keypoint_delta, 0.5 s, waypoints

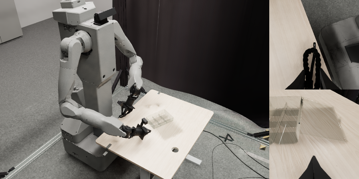R 107 1273 1329, 79 40 46, 50 0 -86, 0. L -86 1285 1532, -43 85 -30, -58 -1 81, 22. Camera 1323, 0 56 83, 100 0 0

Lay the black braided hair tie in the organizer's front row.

R500501500500498500500498500 L517469495516501478490500514
